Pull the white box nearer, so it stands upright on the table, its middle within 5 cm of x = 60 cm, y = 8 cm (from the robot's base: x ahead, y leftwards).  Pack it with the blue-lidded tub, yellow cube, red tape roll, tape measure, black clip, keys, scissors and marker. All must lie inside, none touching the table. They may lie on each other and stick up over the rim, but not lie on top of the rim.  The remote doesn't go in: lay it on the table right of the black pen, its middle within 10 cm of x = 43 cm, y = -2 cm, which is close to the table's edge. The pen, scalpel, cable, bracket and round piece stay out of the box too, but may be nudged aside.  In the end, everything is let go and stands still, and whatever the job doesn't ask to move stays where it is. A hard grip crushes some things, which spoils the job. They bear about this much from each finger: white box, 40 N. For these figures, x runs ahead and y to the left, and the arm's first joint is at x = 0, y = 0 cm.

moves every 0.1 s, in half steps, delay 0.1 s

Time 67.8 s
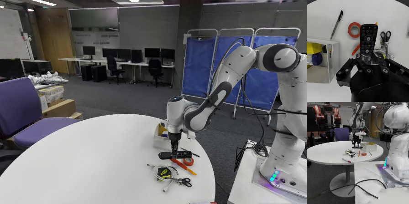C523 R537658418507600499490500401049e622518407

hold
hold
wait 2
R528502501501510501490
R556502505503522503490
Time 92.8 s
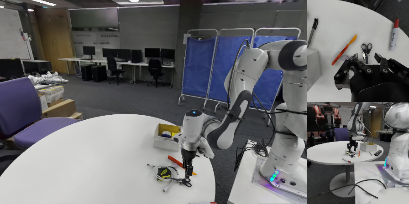C523 R549665391500600498498498400066e625515399

R526492487504490502500
R526492487506490500500
R524492491506492500500
R521490497506494500500
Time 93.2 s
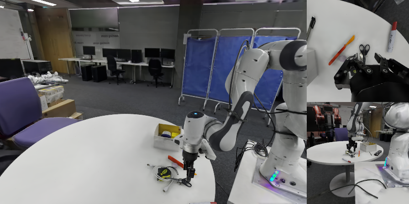C523 R549666389500600498501498400066e625515398

R521490502504496502500
R520490504
R520490507
R520490507
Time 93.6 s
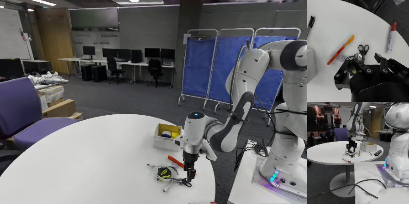C523 R550666388500600498502498400066e625514398

R518490505
R513490505
R507492505
R503496503
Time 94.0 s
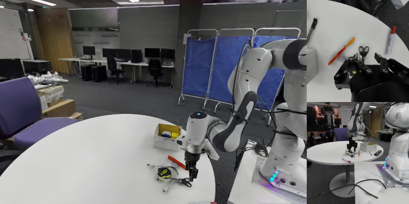C523 R552664389500600499504499400066e627513398

hold
hold
R496504498
R497504497
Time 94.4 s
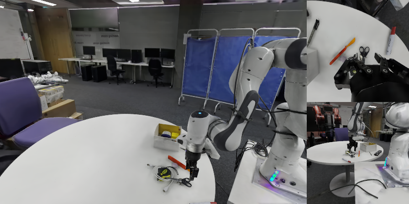C523 R552664389500600500504500400066e628513397

R496504498
R496504498
R497504500
R497504500
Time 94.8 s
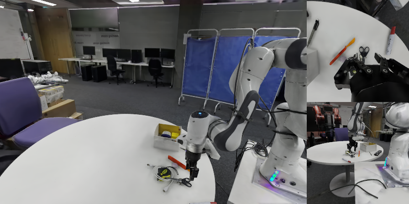C523 R552664389500600500503500400066e628513397

R497504500
R496524498500502500500
R496544498500506500500
R496558498499506499500
R496564498499506499500
R493558498
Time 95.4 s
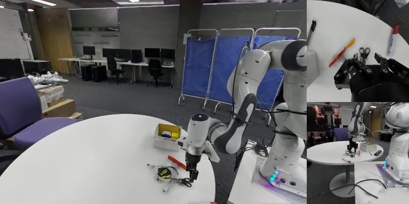C523 R553670389499600500501500400066e624515397

R490552498
R487542498
R489534500
R489526500
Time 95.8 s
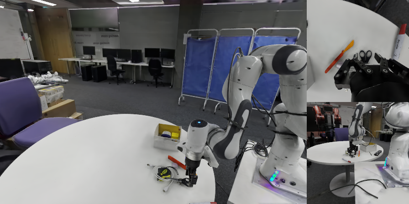C523 R553676389500600500500500400066e619519398

R489520500
R490512498
R492508500
R492506500
